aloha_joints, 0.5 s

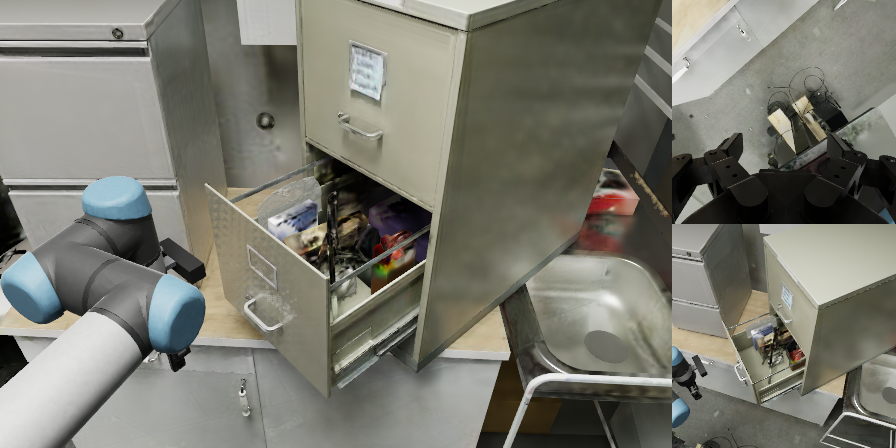R joints -203 -117 117 -89 -91 17, 323 6 311, -1 -1 -100, -64 -77 1, 85. Camera -208 -288 976, 79 3 -61, 4 -100 0
[-3.542, -2.048, 2.041, -1.557, -1.581, 0.300, 1.00]

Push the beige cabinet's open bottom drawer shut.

[-3.518, -2.018, 2.088, -1.745, -1.640, 0.310, 1.00]
